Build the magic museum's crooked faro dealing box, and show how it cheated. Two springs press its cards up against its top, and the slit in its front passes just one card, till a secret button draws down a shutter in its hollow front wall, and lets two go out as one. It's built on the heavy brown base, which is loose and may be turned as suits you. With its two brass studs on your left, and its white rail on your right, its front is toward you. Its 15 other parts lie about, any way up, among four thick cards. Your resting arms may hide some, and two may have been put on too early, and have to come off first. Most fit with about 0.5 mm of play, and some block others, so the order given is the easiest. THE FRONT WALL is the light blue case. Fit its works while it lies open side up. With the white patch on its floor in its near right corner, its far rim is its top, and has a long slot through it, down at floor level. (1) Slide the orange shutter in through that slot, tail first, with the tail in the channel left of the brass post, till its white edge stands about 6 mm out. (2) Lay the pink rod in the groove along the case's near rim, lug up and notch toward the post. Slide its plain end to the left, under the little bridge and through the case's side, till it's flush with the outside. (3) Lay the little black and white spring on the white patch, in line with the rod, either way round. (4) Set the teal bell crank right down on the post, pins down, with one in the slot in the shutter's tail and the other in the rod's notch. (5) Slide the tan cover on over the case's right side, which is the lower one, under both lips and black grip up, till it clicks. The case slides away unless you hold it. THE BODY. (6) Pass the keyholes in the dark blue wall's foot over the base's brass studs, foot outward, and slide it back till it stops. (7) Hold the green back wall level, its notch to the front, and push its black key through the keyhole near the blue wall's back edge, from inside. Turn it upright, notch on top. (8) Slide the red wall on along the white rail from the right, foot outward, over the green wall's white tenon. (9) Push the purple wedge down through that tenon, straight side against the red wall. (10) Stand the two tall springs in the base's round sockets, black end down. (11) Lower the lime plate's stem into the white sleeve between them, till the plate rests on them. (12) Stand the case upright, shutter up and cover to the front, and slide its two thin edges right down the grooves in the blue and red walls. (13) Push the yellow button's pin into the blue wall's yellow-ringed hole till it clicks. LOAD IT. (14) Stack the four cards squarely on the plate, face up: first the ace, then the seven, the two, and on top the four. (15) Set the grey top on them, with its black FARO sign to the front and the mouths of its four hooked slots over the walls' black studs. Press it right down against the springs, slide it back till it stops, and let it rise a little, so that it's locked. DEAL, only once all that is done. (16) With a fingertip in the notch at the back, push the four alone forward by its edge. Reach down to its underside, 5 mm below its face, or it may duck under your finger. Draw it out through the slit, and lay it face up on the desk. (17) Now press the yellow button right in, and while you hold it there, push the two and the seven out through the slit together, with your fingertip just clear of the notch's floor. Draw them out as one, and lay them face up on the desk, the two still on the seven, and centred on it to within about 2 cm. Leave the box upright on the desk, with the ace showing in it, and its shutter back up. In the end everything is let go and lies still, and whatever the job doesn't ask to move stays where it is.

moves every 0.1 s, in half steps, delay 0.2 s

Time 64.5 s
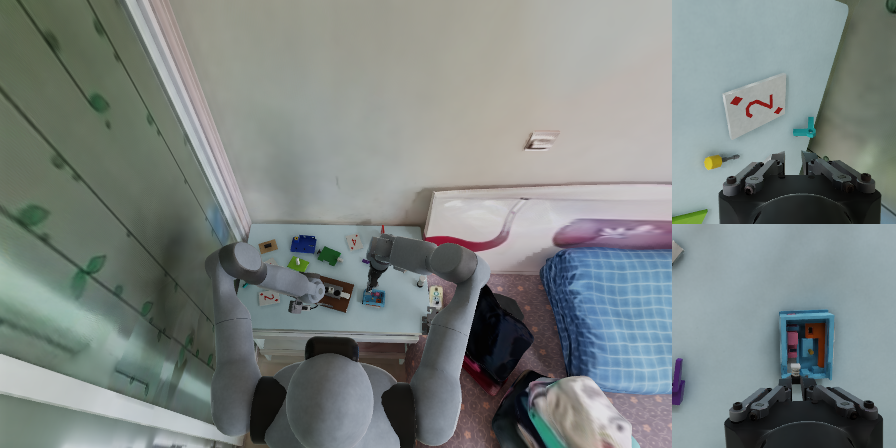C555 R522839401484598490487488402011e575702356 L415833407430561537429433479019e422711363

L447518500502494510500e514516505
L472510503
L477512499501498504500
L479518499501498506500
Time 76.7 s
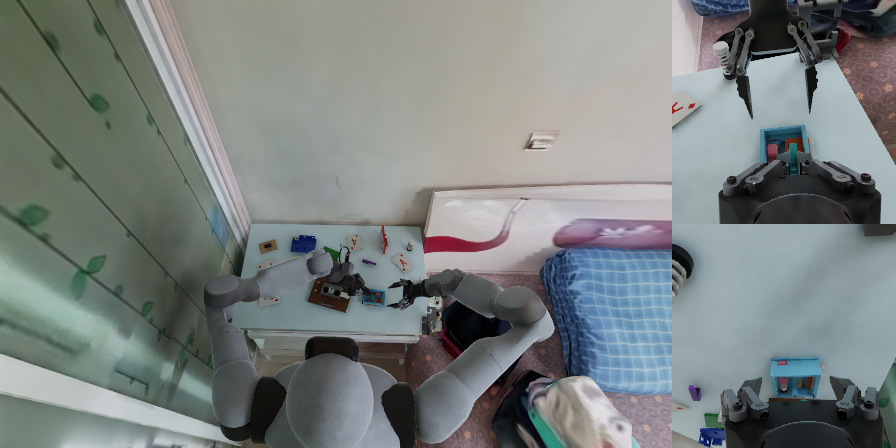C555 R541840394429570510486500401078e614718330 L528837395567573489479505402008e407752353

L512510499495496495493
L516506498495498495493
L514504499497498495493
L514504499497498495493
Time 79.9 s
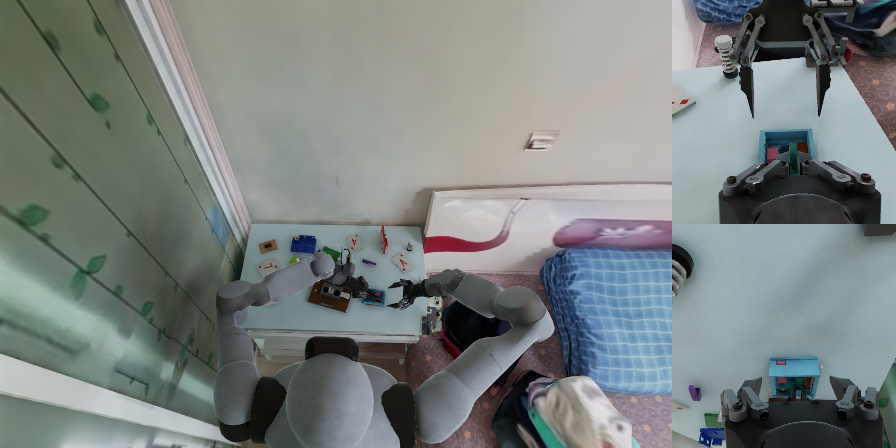C555 R541840394429570510486500401078e614718330 L533844395572568485482498402008e414759352

hold
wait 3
L500500500500500500514
L500500500500500500505
hold
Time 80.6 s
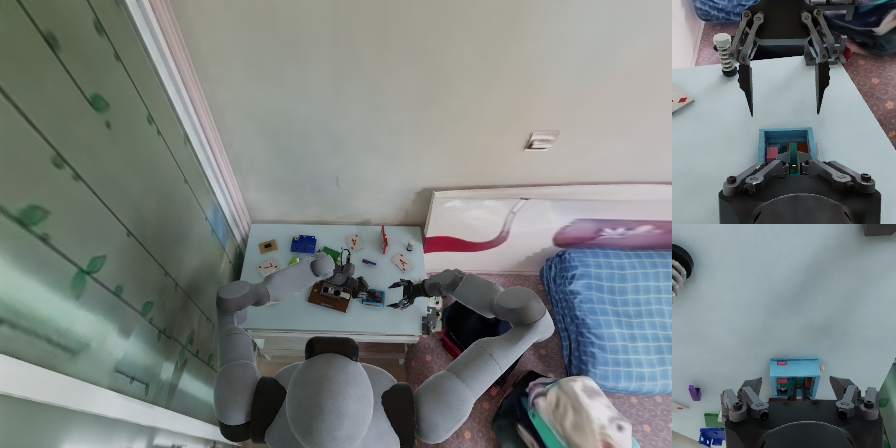C555 R541840394429570510486500401078e614718330 L532844395572568485481498402010e414759352

hold
hold
hold
hold
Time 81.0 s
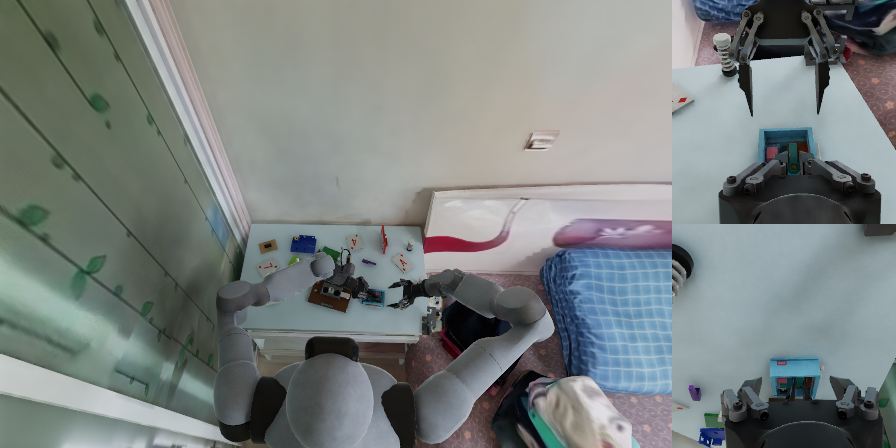C555 R541840394429570510486500401078e614718330 L532844395572568485481498402013e413758352

L496484501
L490468502
L476440518507502502500
L465418533514504505500
L455420554521510511532
L449434564528514516532
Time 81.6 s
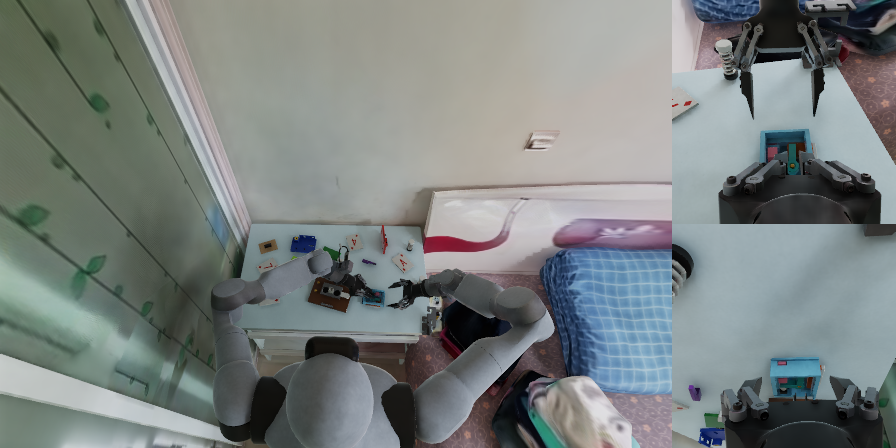C555 R541840394429570510486500401078e614718330 L527835397570570486480501402013e409753353

L445458561527512516522
L444476550520512516505
L449486543518510514500e492478502
L448490547518508514500e490484500
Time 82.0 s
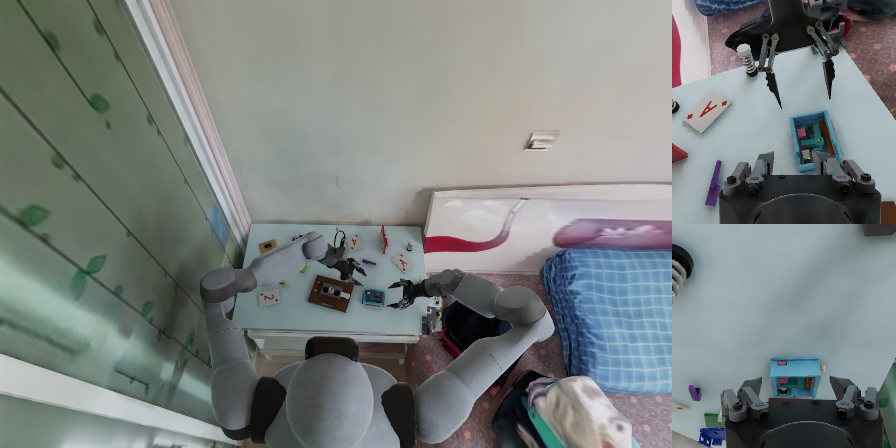C555 R541840394429570510486500401078e614718330 L517826408560580493469515406044e406743356

L445490546517510512500
L442490551517510512500
L462496532510504508500
L462498530510504508500
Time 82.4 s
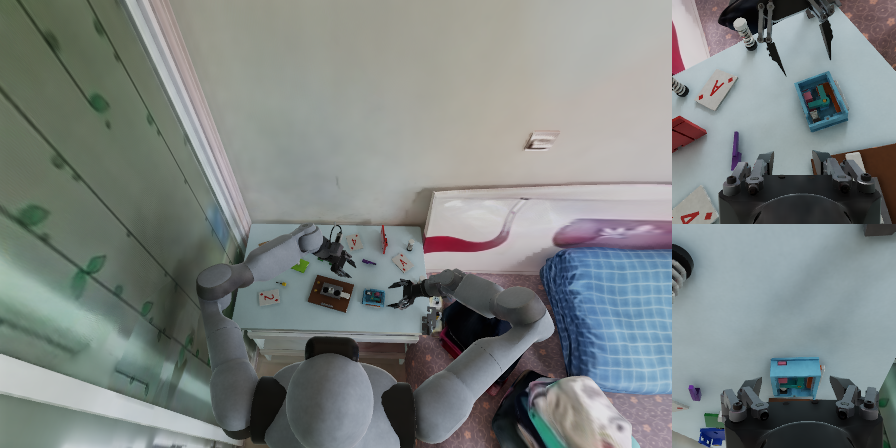C555 R541840394429570510486500401078e614718330 L506825417551586499460523412044e405739356

L449500537515510513500
L437496548518510514500
L460496530510504508500
L459498526508504508500
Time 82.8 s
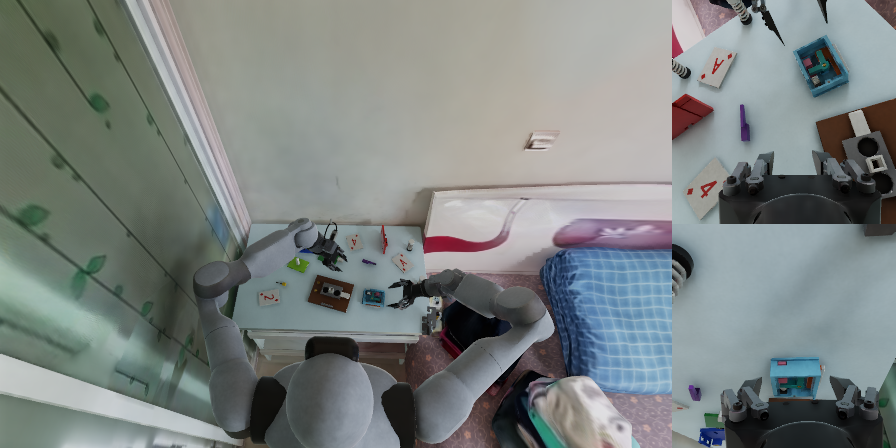C555 R541840394429570510486500401078e614718330 L496825424544589505452528417044e403735356

L446500533513510513500
L435496544516510515500
L457496529508504508500e491498496
L457498527508506508500e491500496
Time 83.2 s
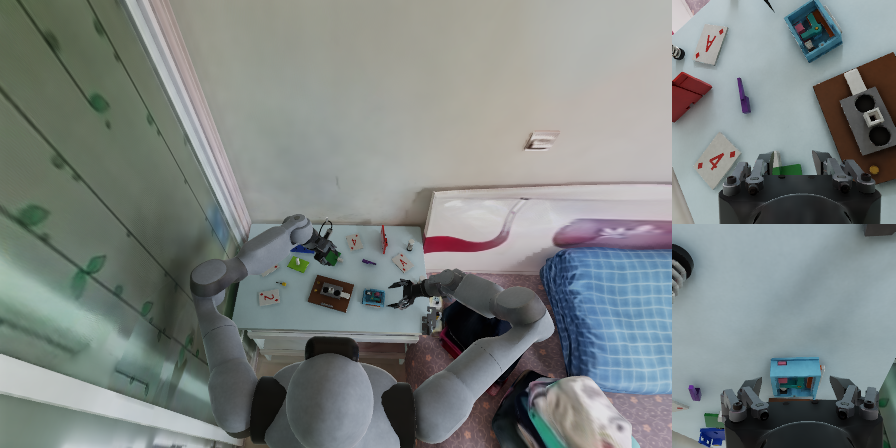C555 R541840394429570510486500401078e614718330 L486825431537592510445531423044e402732356

L448498531511510512500
L431498537514508515500
L455496525508504508500
L458498520506506509500
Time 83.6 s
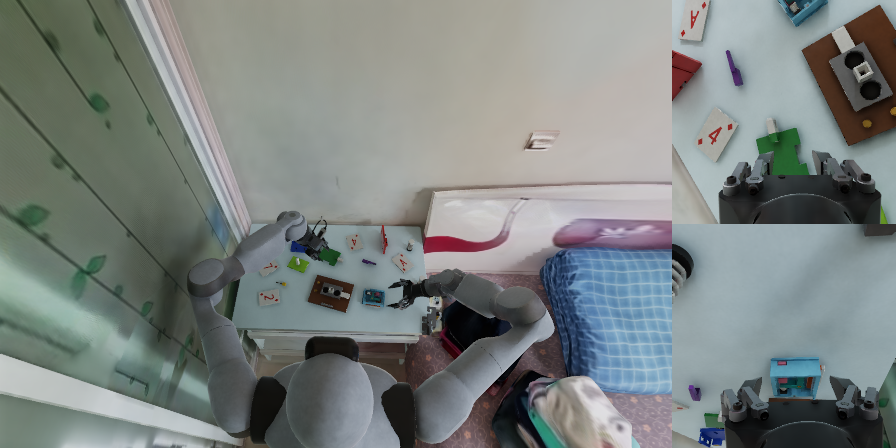C555 R541840394429570510486500401078e614718330 L476825437530594515437531429044e401731356

L445498528510510514500
L430496533512510516500
L454496523508506508500
L453498519506506509500
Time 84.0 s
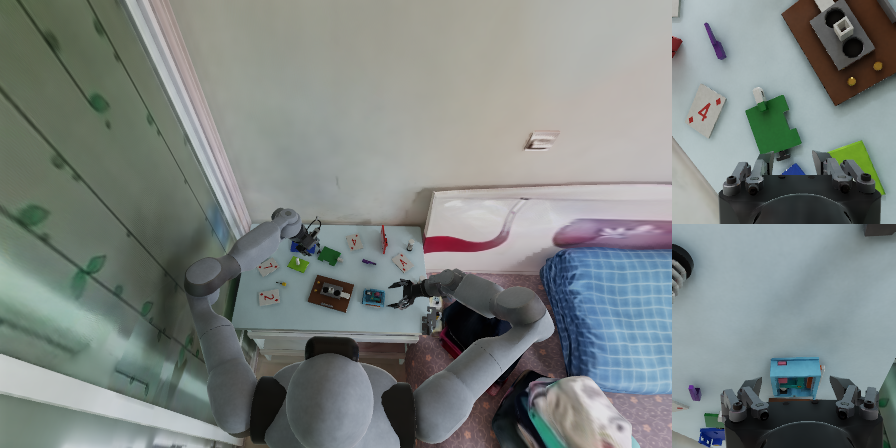C555 R541840394429570510486500401078e614718330 L465825441522596519430529435044e399729355

L442498524510510514500
L427496532510510516500e486500493
L455496519506506509500e490506494
L459498516506504509500
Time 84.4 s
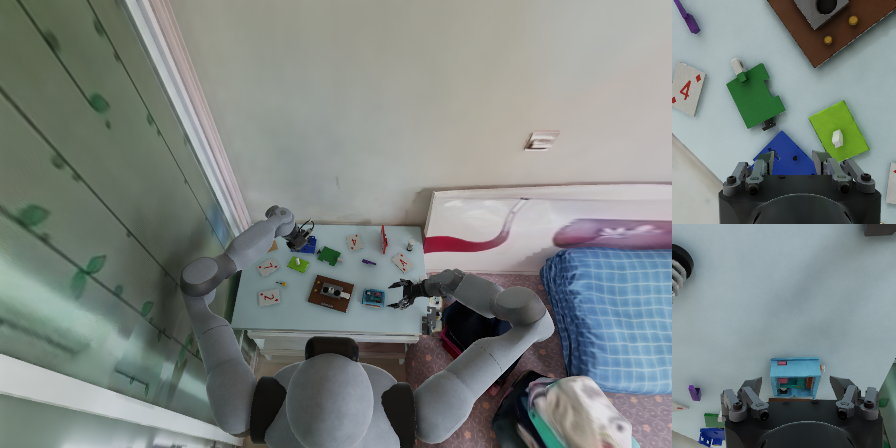C555 R541840394429570510486500401078e614718330 L453825446514596523423526442044e397727354

L445504519507510513500
L432504525510510514500
L451500520507504511500
L454504515505506511500
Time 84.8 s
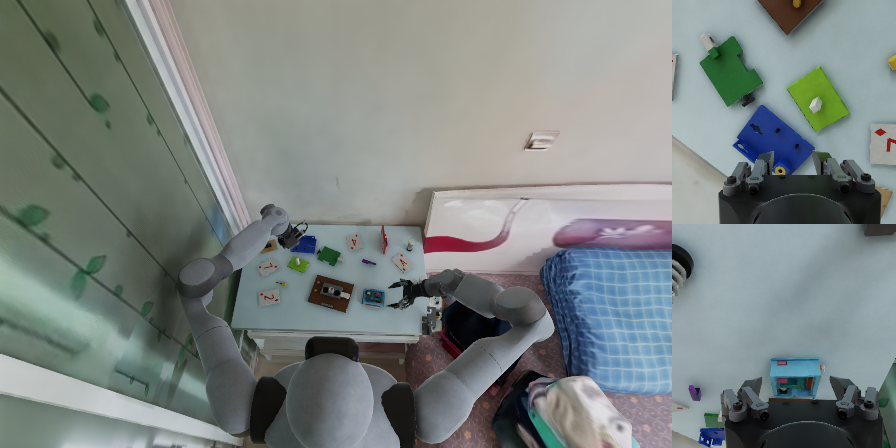C555 R541840394429570510486500401078e614718330 L443826450508596528417522448044e396727353

L445510519508512515500
L431516521510512516500
L453510511505506511500
L459518508505506511500
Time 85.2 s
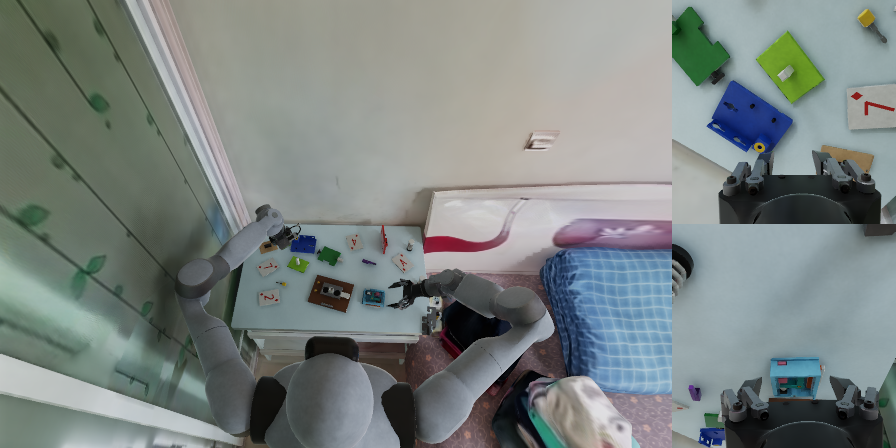C555 R541840394429570510486500401078e614718330 L432828454500594533412516455044e394727352

L453528511508510515500e495518495
L448534506504508516500e495520495
L460530503502506510500
L483512506503504503500
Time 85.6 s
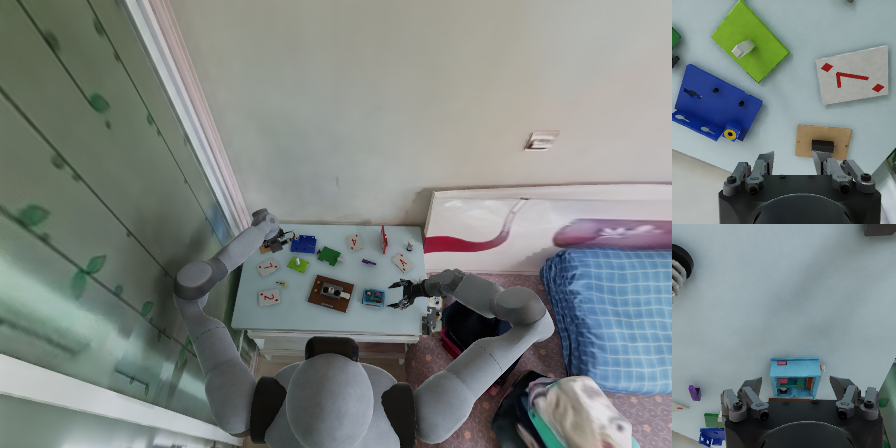C555 R541840394429570510486500401078e614718330 L422832456492593536408507461044e393728352

L483516498501502504500
L482518500501502506500
L479520499501502506500
L485516499501502504500
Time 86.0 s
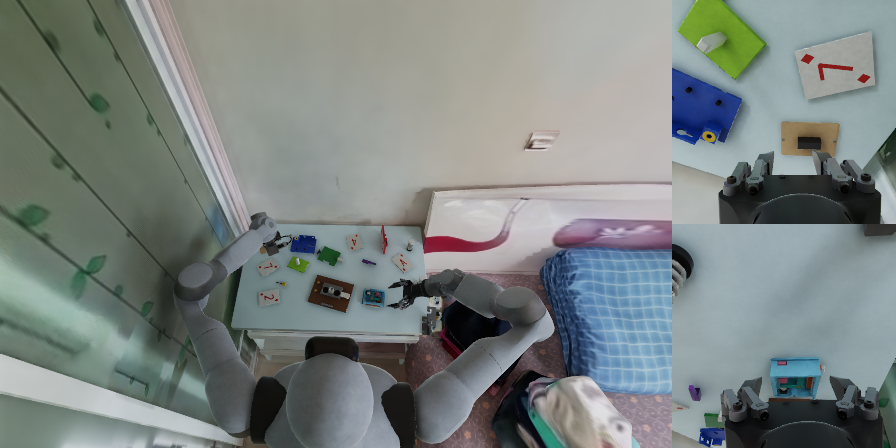C555 R541840394429570510486500401078e614718330 L418836457489592538407504464044e393730351

L489514498501502504500
L490512500501502504500
L492512500501502504500
L492512500503502503500
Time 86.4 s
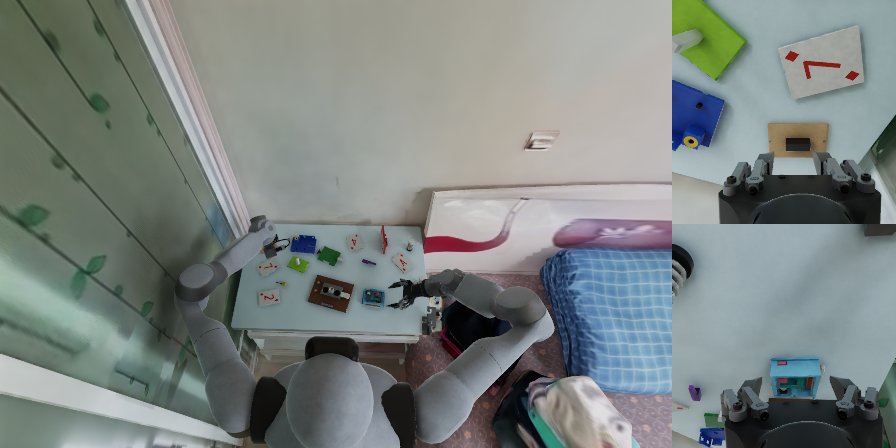C555 R541840394429570510486500401078e614718330 L415838457487591539406501465044e393731351

L494510499
L497508497
L498504499
hold
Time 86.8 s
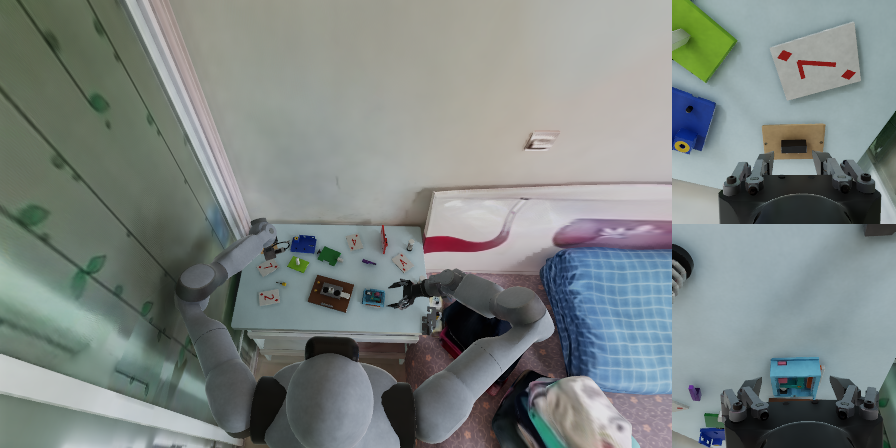C555 R541840394429570510486500401078e614718330 L414839457486590540406500466044e393731351

hold
hold
hold
hold
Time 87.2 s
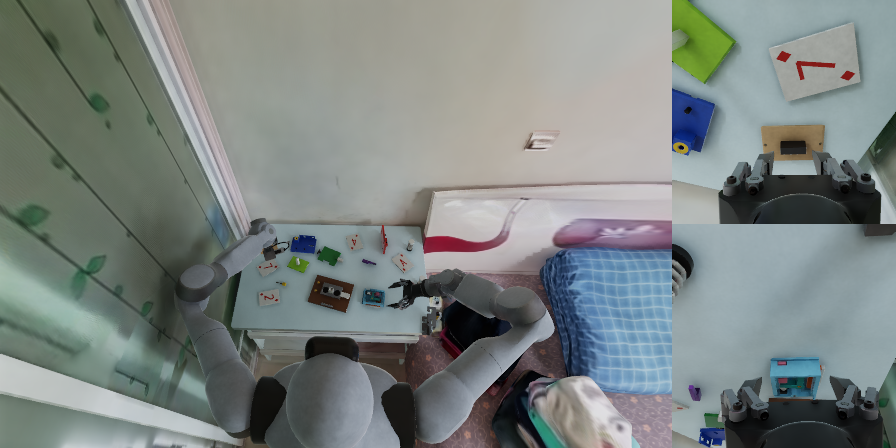C555 R541840394429570510486500401078e614718330 L414840457486590540406500466044e393732351

R496504501 L500504502
R492508502 L499508504
R490510500 L501510504
R490508500 L503512503498502500500
R490508502 L501512504
R490508502 L499510504
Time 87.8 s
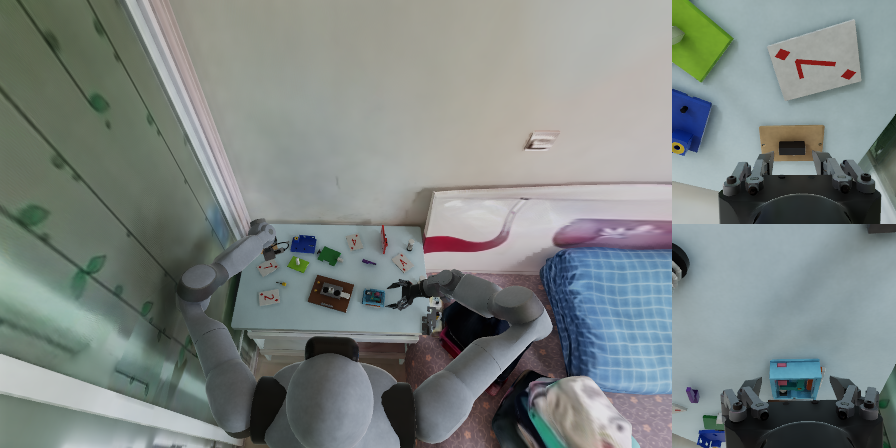C555 R539841394429570510486500401078e613719331 L414842458486590540406500466044e394733352

R490508502 L499512504
R490508502 L503512503
R490508502 L503512503
R490508500 L501510504
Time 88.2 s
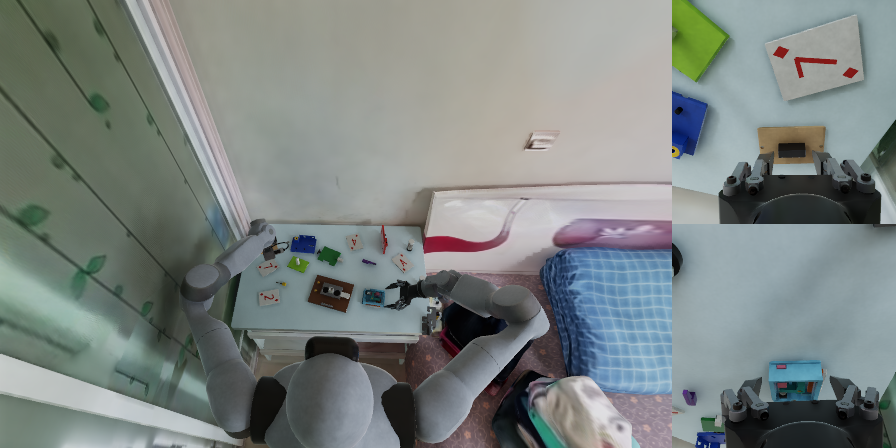C555 R538843395429570510486500401078e612720332 L413844458486590540406500466044e396734352

R490508500 L501510504
R494506501500500500470 L502506501500502500472
R498502500500500500470 L502504501500502500472
R499500502500500500480 L502502500500500500482
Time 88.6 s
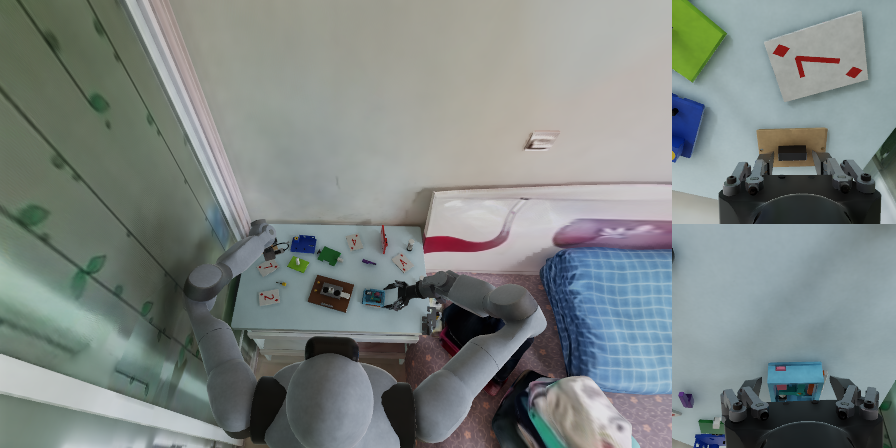C555 R536844395429570510486500401070e611721333 L413845459486590540406500467036e397735353

R498500500500500500487 L502502500500500500486
R498500500500500500487 L503502497500500500486
R498500500500500500487 L503502497500500500486
L503502497
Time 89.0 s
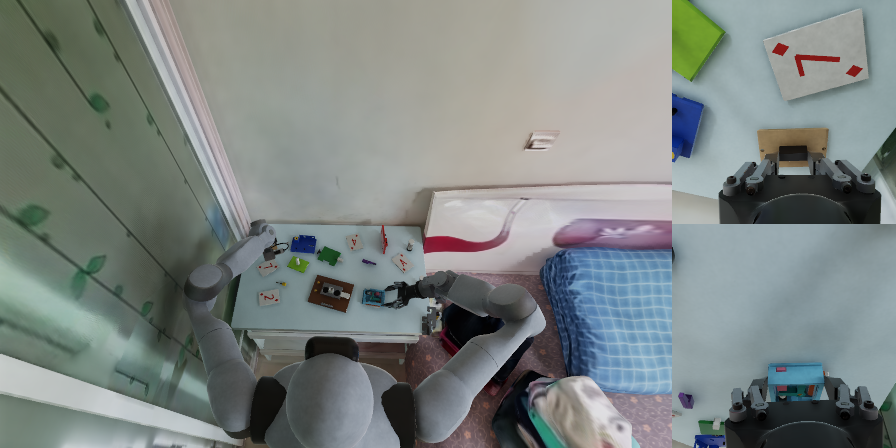C555 R536844395429570510486500401063e611721334 L413845459486590541406500467031e397735353

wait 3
L508474498
L512446499498502499490
L546420503501508498490
L573410505504510499490
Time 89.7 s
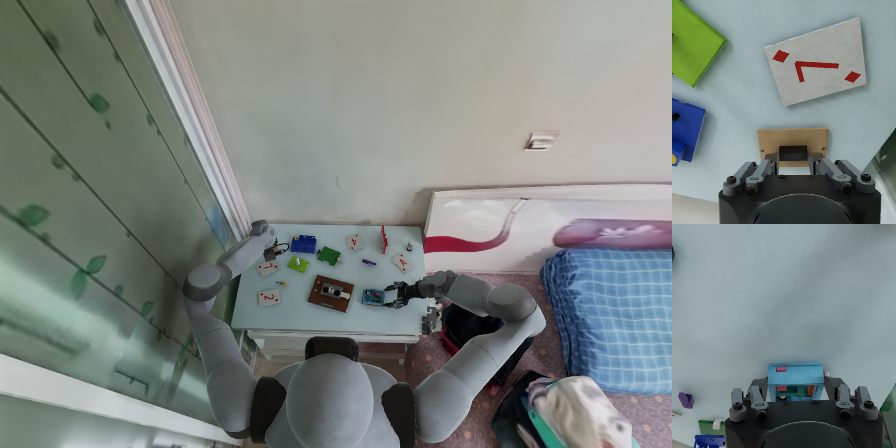C555 R536844395429570510486500401063e611721334 L414842457486591539405499467031e396733353

L587434494502512500490
L576452490502510500490
L567462486501508498490
L544470496501506498490
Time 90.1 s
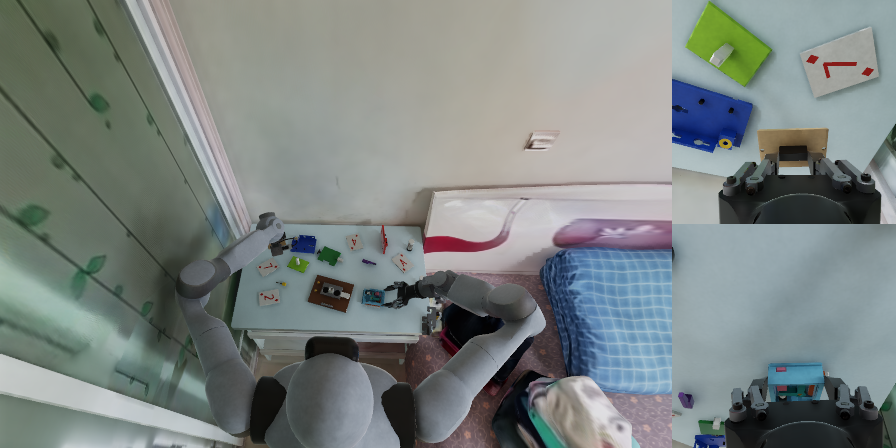C555 R536844395429570510486500401063e611721334 L429829455489591540403500474031e395727353

L546476495502506500490
L556482487502506501490
L578482481502510500490
L553484489501506498490
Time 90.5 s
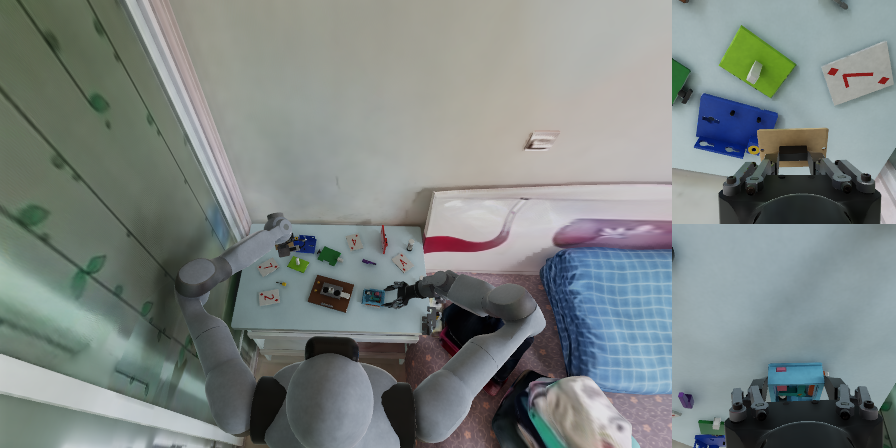C555 R536844395429570510486500401063e611721334 L438827452490591540402499478031e395725353

L547486491502504500490e505508503
L556488485502506500490e509510504
L578496475501510498490
L548496484
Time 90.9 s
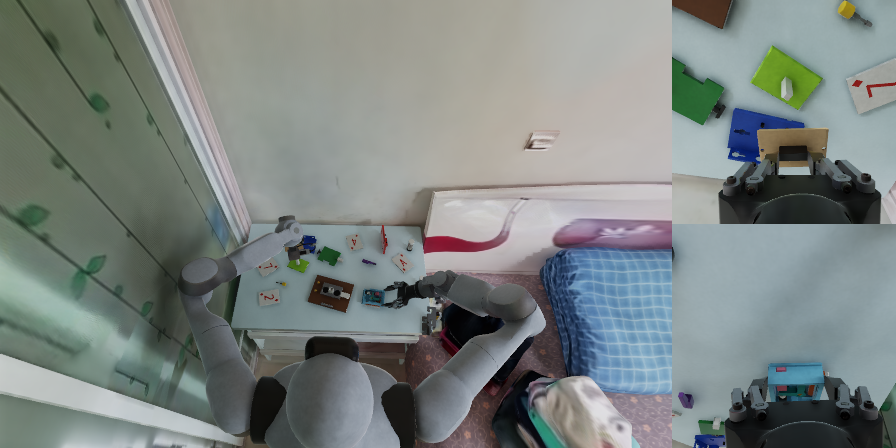C555 R536844395429570510486500401063e611721334 L449825448493591541402500483031e397726354

L545494483502504500490
L554494477502506500490
L575494468500510498490
L547494481
